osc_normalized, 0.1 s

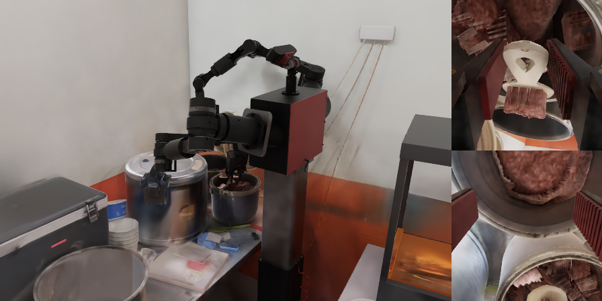R 538 -237 303, -3 -11 -99, -58 -81 11, 71. L 252 -96 245, 37 -42 -83, 51 84 -20, 31. Camera -763 1386 1045, 55 -76 -34, -81 -59 0

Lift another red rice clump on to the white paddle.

[0.002, -0.003, -0.001, 0.000, 0.000, 0.000, -0.67, -0.041, 0.014, -0.004, 0.007, 0.025, 0.004, 1.00]
